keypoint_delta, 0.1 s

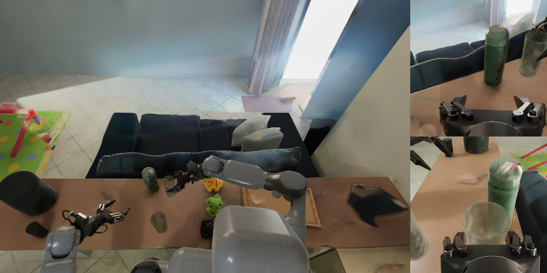R -175 982 494, -76 65 -3, -4 0 100, 67. L -379 941 370, 33 60 73, 91 0 -42, 89. Camera 1104, 2 75 66, 100 -3 0

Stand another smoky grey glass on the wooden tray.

R505499501497497541501498458
